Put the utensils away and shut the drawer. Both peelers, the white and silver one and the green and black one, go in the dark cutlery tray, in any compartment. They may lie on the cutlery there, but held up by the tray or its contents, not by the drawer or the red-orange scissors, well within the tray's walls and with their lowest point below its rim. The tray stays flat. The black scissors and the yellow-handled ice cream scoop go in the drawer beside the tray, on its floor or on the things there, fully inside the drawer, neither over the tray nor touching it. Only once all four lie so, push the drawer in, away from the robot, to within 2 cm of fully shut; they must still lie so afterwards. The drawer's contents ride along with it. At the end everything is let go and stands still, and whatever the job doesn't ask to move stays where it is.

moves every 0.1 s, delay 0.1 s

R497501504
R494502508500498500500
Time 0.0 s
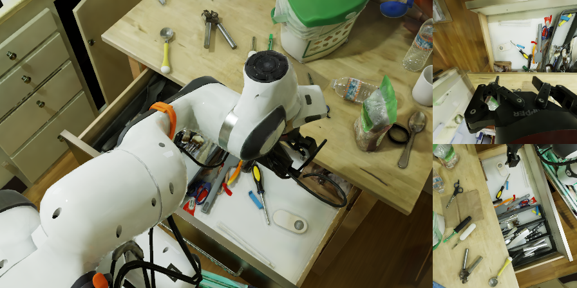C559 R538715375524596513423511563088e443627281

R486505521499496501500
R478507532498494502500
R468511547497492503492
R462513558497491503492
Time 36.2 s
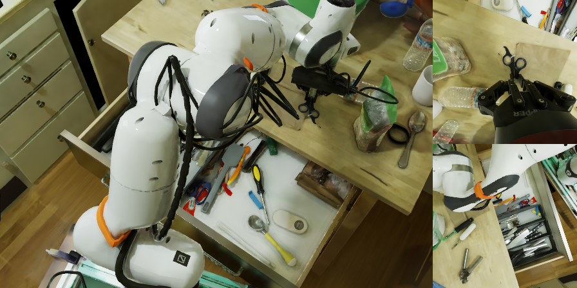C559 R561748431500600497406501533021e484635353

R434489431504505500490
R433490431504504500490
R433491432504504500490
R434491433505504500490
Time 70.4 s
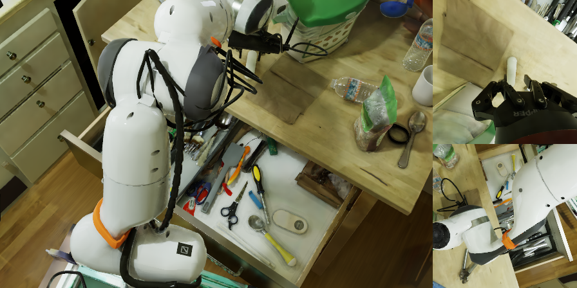C559 R522746472499600508401497516052e475639364

R503494497497498497500
R503495497497498497500
R502496498498499498500
R501497498
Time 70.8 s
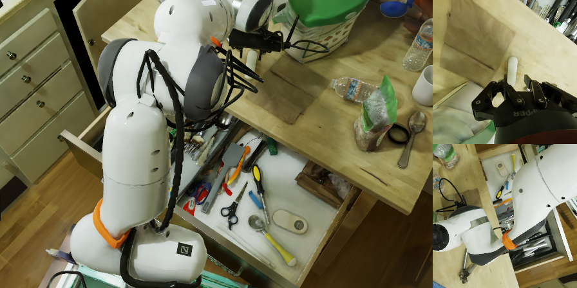C559 R522745471500600506401499514052e475639364

R500498499
hold
hold
hold
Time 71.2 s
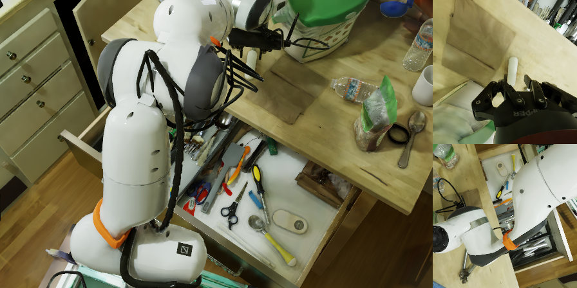C559 R522744471501600506401500513052e475639364

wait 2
R501505499
R502509500
R502519501
R502528503
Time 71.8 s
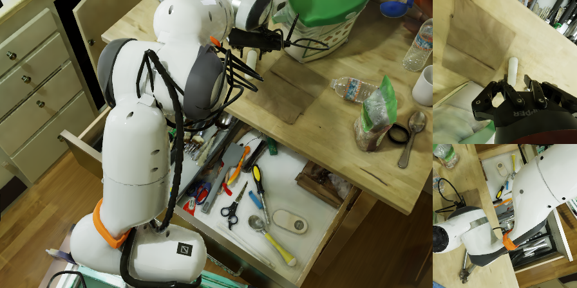C559 R523746471501600505401500514052e475640365

R502533504
R502535506
R501529506
R500523506
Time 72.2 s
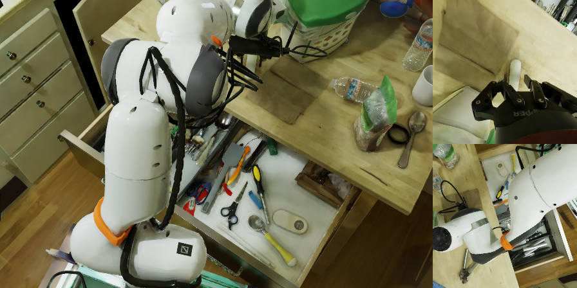C559 R523755471502600503401501514052e476643368

R499513505503501501500
R498506505503501501500
R498502505503501501500
R498501505503501501500
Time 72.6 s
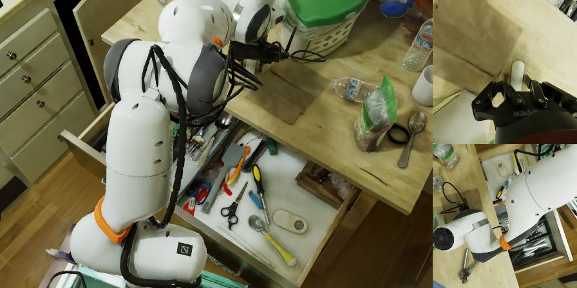C559 R524757471502600503401502514052e476644369

R498501505503501501500
R498501505503501501500
R497502504503500502460
R496502503502500502460
R497503501501500502460
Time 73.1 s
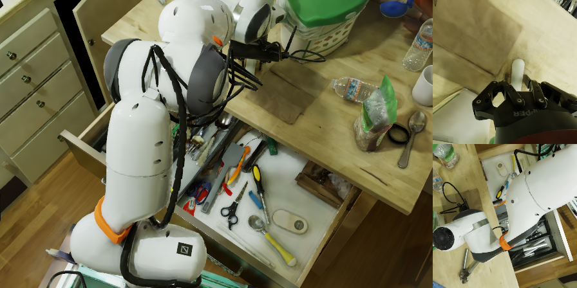C559 R524757472502600505401501515039e476644369

R498503500501500501461
R499502499501499501470
R499502499500499501471
R499502498500499501471
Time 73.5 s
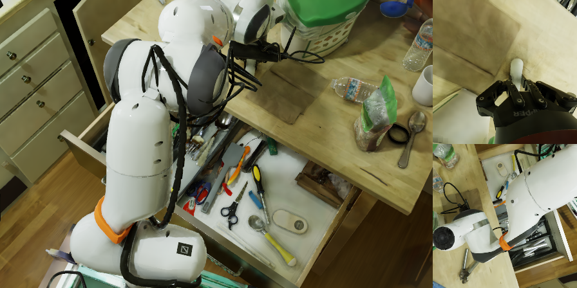C559 R523757472501600506401501516029e476644369

R499502498500499501471
R499502498
R499502498
R499502498
R499502498
R499496497
R499489497
R499477496
R499464495
R499461495
R499462493
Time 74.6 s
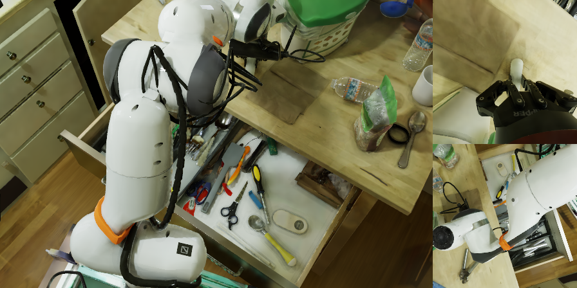C559 R523754473501600507401500516029e476643368

R500472493
R501482493
R502489493497499499490
R502492493497499499490
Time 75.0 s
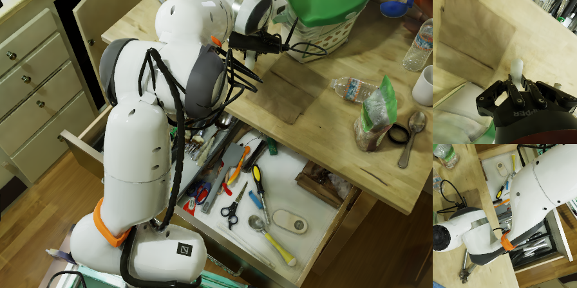C559 R522748473500600508401499516029e475641366

R502493493497499499490
R503492494
R504492496
R503494498
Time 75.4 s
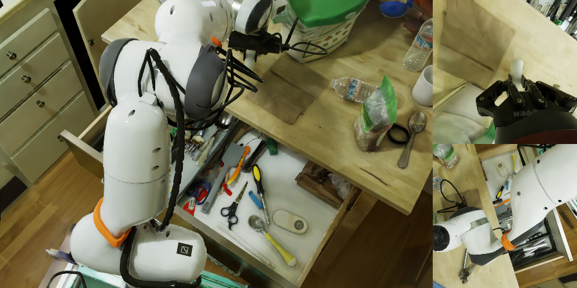C559 R522747472500600506401499515029e475640365

R502497499
hold
R500502501
R500502501
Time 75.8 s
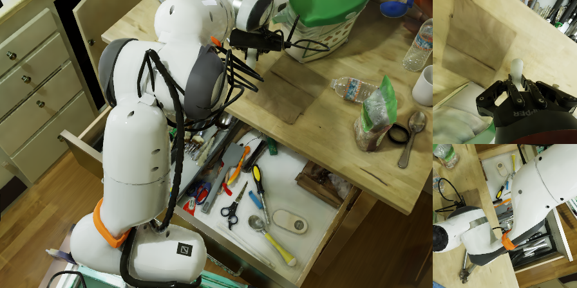C559 R523746471501600506401500515029e475640365

R500502501
R500502501
R500502501
R500502501
R500502501
R500502501
R500502501
R500502501
hold
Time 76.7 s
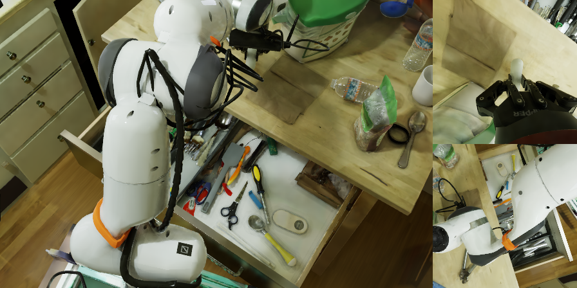C559 R523746471501600505401500514029e475640365

hold
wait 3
R497499497
R494498493
R484497479501502500490
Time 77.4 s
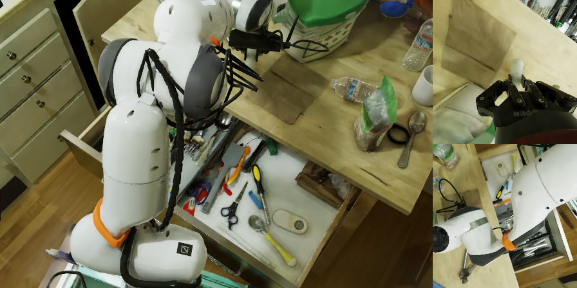C559 R523746471501600505401500515029e475640365

R475496466501504500490
R462493447501505500490
R451489433502506500490
R444486423502507500490
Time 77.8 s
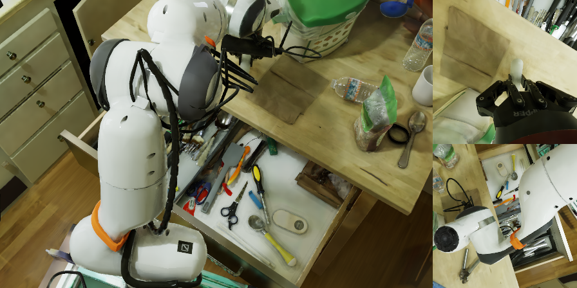C559 R517747465502600504402501519029e472636360

R441485416503507500490
R440485414503507501490
R440486413503507501490
R441487414503507501490
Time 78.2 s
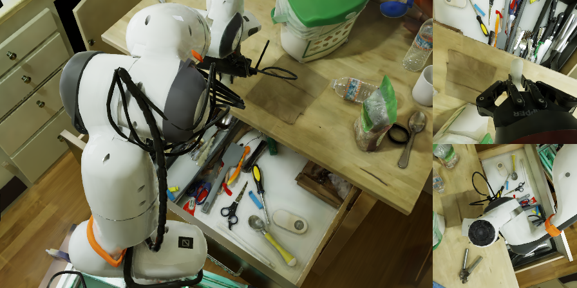C559 R503744446503600504404502527029e468626342

R441487415504507501490
R440491417504507501490
R441495418505507500490
R445511424505508500490
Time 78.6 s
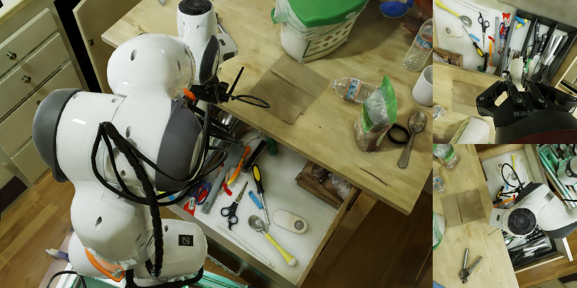C559 R485742423503600504407502536029e466620319

R450526430505509499490
R462548444504510499490
R472564457504510499490
R485576473503509499490
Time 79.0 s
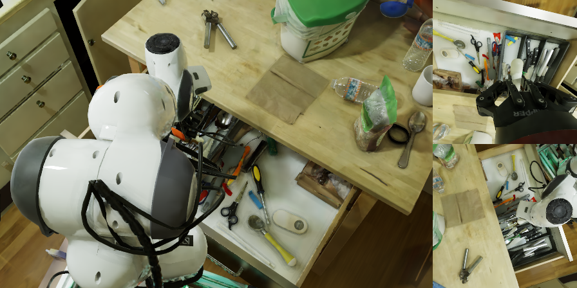C559 R472750408504600507410500544029e465619307

R494583485501508499490
R501583495500507499490
R504583502499507500490
R504575505499506500490
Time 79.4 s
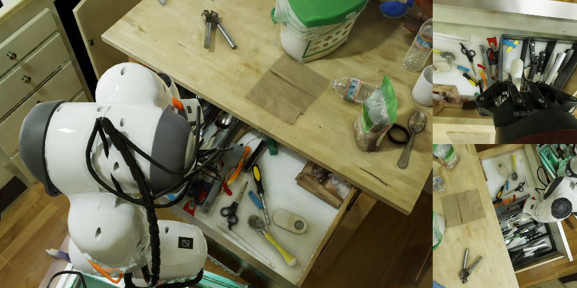C559 R470771403506599510414500551029e464620323

R504568508499506501490
R505556509499504501490
R503546509
R500538507
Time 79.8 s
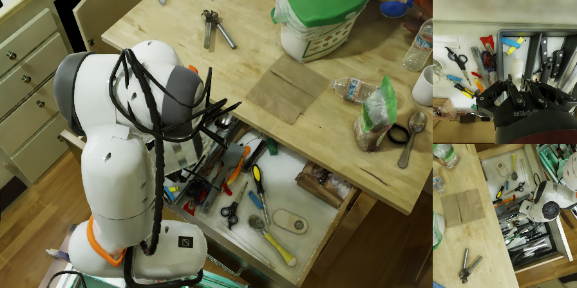C559 R472789404506599508417500556029e466628348

R498533505
R497526502
R498521501
R498513500
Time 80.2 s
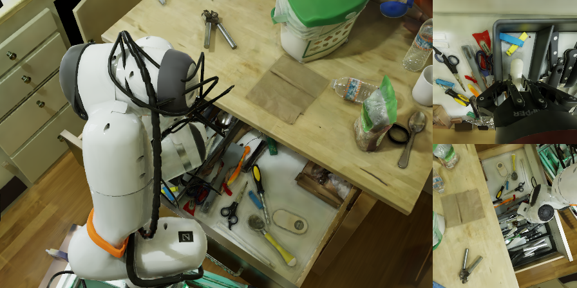C559 R472799405506600507417501556029e463635360

R498507500
R498503500
R498500500
R497499499
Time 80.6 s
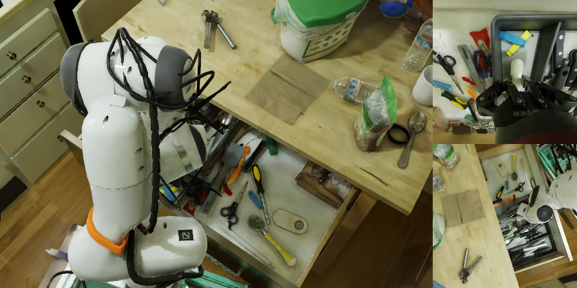C559 R472801406507600507417501556029e462637363

R497499498
R498499498
R498500497
R499500497
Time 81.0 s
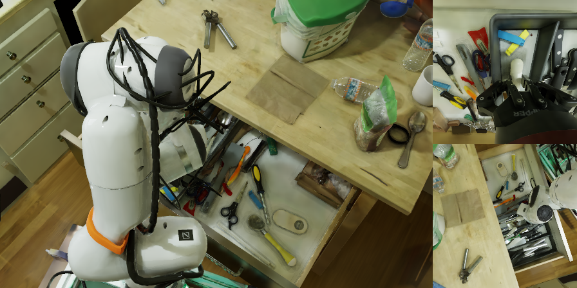C559 R472801406506599508417500556029e462637363

R499500497
R500500498
hold
hold
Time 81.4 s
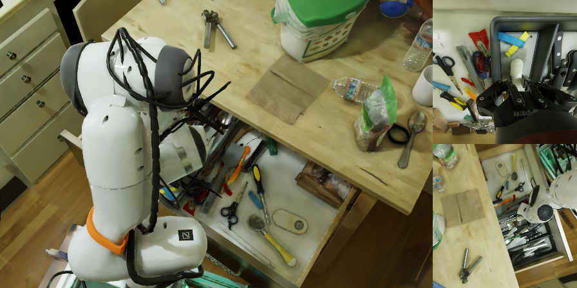C559 R471801405506600508417500556029e462637363

hold
hold
R500499500500501500515
R500499500500501500515
R500499500500501500515
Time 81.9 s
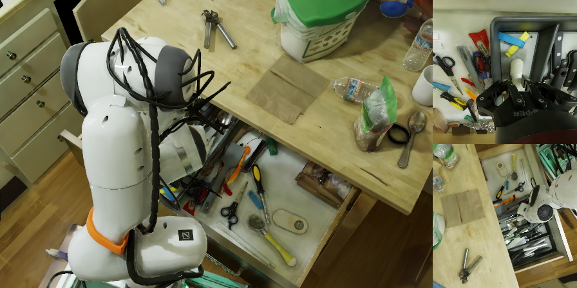C559 R471801405506600508417500557032e462637363

R500499500500500500508
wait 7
R500494500
R500488500
R500472500
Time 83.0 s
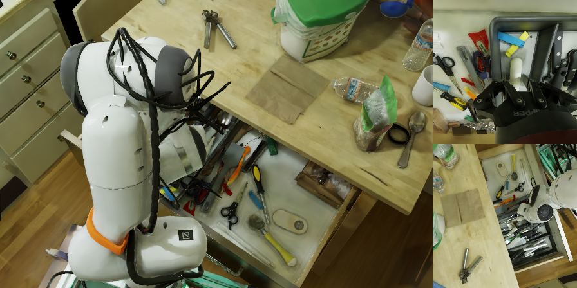C559 R471801406506599508418500557044e462636362

R500458498
R496439496500498499500
R492424494500497498500
R484415490500495497491
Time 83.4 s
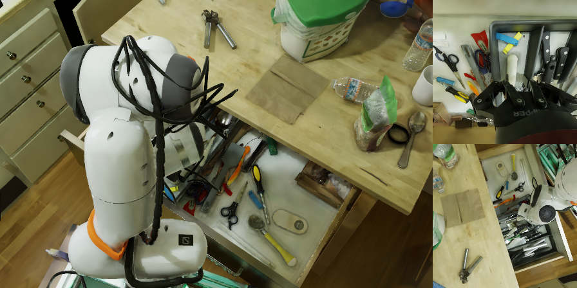C559 R470789408506599509418500557044e465629348

R475412486499493497491
R461419481499491497488
R451428479499491497494
R437446477499491497490
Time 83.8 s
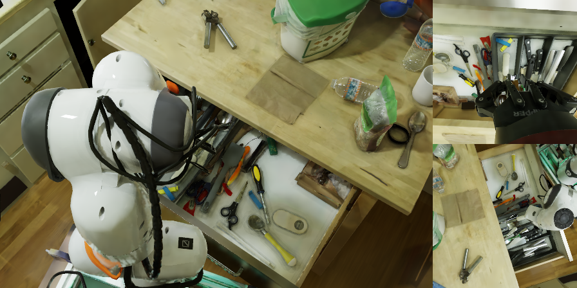C559 R463768407509599509415503553031e462620324

R428460477499491497494
R422477477499492497491
R419489478498493497495
R418496479498494498491
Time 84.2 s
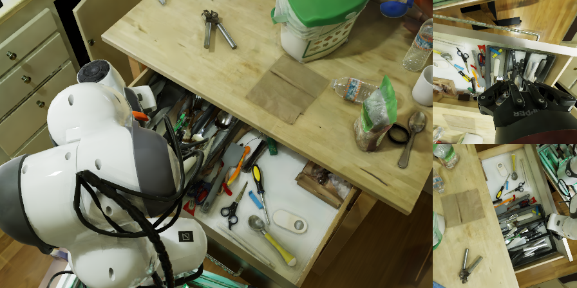C559 R443755402512599511410506544019e459619306

R417498482497495498495
R415498485497495498491
R413500486496495498495
R413510487495495498488
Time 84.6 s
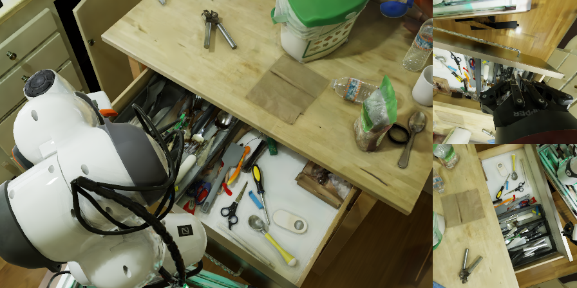C559 R420753396515598514407509537010e456619305

R415519488495495497492
R428539491494496498493
R440556495495498498500
R460574500494499500500
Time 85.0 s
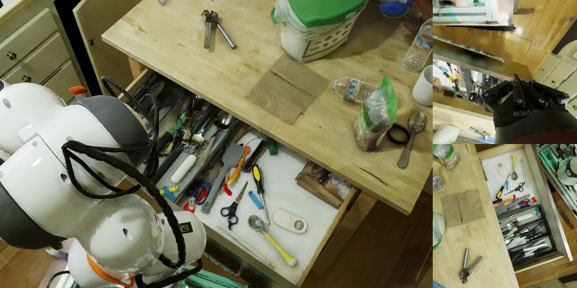C559 R398758392518597515406512531000e450621318

R471587503494500501500
R482588505494501502500
R488585508495502502500
R491572510496502502500
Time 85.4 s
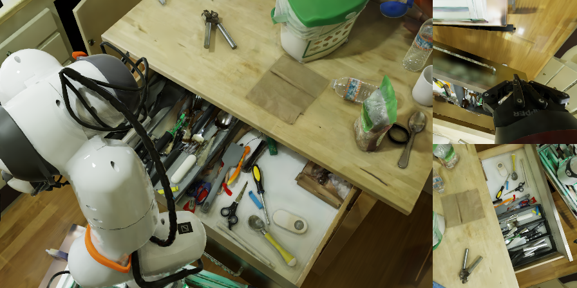C559 R395780393518597513406514530000e444626340

R491560511497501502500
R490543510
R490531508
R489519505
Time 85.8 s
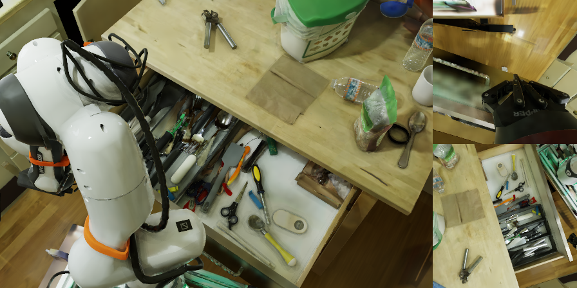C559 R396793395518598511406514531000e440634354

R489512503
R489508501
R490507500
R491507500
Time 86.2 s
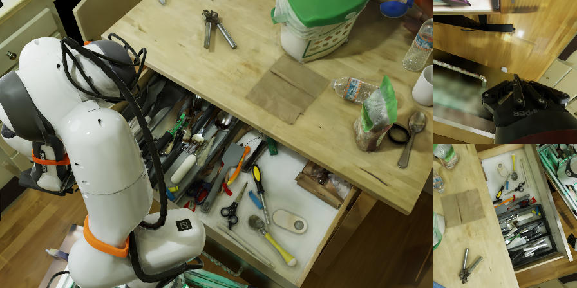C559 R395795396517598511406513531000e439636357

R493507500
R495506500
R498504500
hold
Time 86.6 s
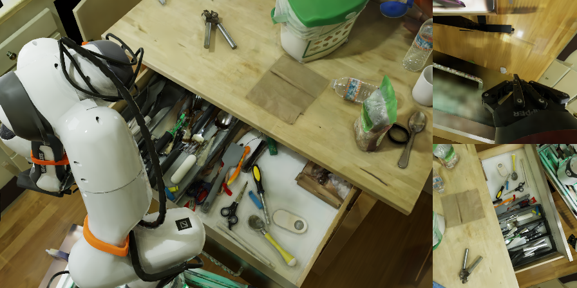C559 R393796396517598511406513531000e438637358

hold
R500498500
R500498500
R500498500e505499501
R501498500
